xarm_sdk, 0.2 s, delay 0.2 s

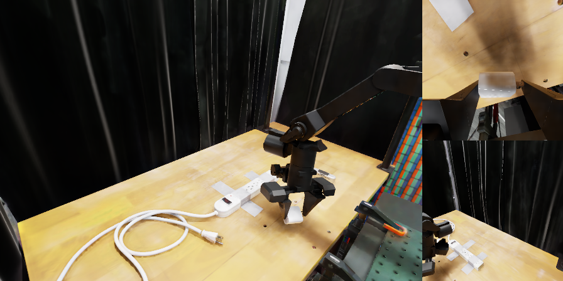R 344 13 59, -12 12 -99, -47 -88 -5, 54. Camera 150 508 513, 65 -61 -45, -67 -74 3
arm.set_servo_cartesian([344.4, 12.9, 59.0, -177.2, 9.3, -27.8])
arm.set_gripper_position(533)

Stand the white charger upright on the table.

arm.set_servo_cartesian([367.5, 3.8, 60.2, -180.9, -24.1, -19.1])
arm.set_gripper_position(464)
